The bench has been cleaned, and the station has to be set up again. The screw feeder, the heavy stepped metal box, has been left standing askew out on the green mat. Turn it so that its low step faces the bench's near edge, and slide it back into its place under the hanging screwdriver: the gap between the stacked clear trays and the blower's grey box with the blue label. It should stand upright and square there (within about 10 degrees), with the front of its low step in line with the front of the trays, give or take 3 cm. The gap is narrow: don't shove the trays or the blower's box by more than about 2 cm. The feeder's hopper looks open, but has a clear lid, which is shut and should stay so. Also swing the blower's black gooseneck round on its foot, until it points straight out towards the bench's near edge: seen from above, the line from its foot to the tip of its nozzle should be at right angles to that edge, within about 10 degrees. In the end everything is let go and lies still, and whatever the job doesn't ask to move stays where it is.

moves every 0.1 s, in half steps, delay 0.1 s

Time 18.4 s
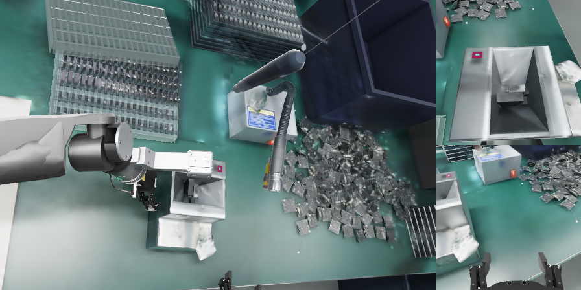C557 R614685247534550580592500461069e545638129 L569696295560580498497499400071e452655280

L534478488501498497500
L533476490
L533476490501500496500e522494509
L533480492e523492511
L534482494502500495500
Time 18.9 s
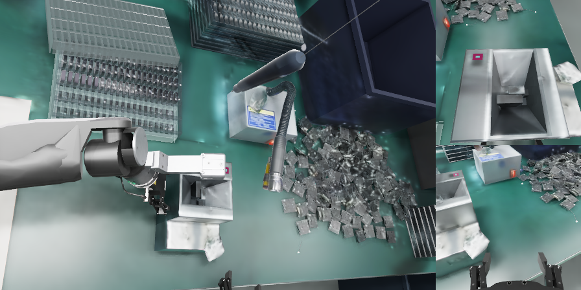C557 R614685247534550580592500461069e545638129 L574694294559581499500499400071e457655280

L534484494501498496500
L536482494e530496502
L538480493503498497500e530494506
L532480495
L532478495
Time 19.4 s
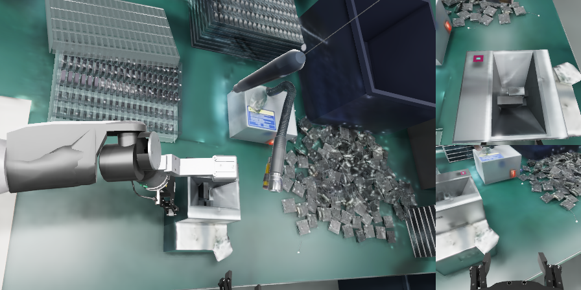C557 R614685247534550580592500461069e545638129 L578693293558581501502500400071e462655280

L530478494501500496500
L526478495
L528476494
L526478495
L524482496501500497500
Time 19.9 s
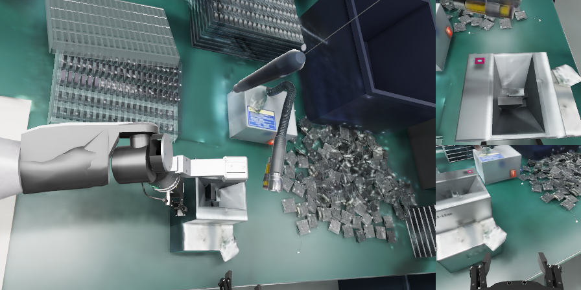C557 R614685247534550580592500461069e545638129 L582691293558581501503500400071e466654281

L518488496e511486513
L513488495
L511488496
L511484496
L500500500500500500500
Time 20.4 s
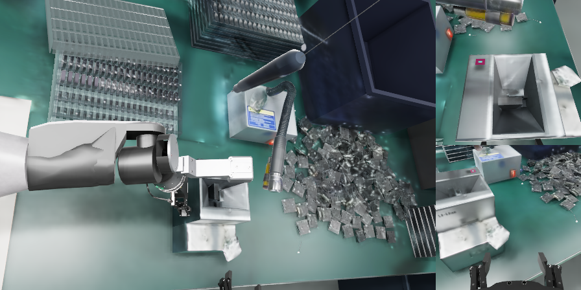C557 R614685247534550580592500461069e545638129 L584690293558582502504500400071e467652283

L500500500
L502496499
L506488500
L506488500
L506490500
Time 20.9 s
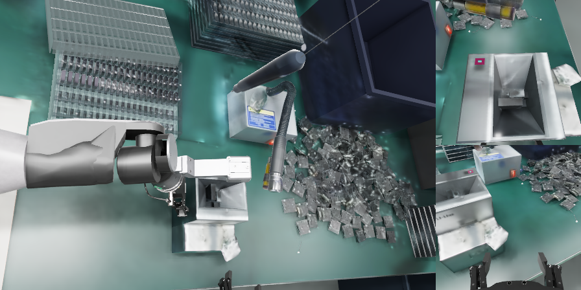C557 R614685247534550580592500461069e545638129 L582691293557582501504499400071e467651284

L506492500
L506492500
L506492500e504506494
L506492500e504506492
L506492500
L506492500
L506492500
L502510495502500495500
L498526488502500493500
